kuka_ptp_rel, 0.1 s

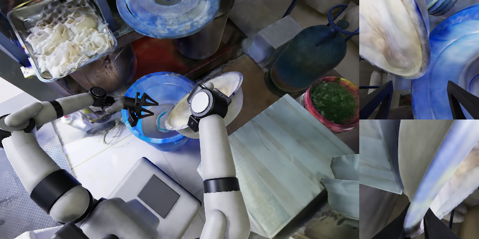R joints -120 17 -86 -70 -9 -36 -79, 497 -30 763, 46 -40 -79, 24 92 -32, 13. L joints -70 80 -90 -95 -9 -45 7, 399 225 563, 50 -76 -42, -54 11 -84, 65. Camera 216 -51 1324, 26 19 -95, 58 -81 0

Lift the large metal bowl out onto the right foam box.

R: PTP_REL {A1 -0.03, A2 -0.16, A3 0.04, A4 0.11, A5 0.06, A6 0.06, A7 -0.21}
R: GRIP(0.0)
L: PTP_REL {A1 0.72, A2 -1.16, A3 0.03, A4 -0.05, A5 0.10, A6 1.46, A7 0.81}
L: GRIP(64.4)
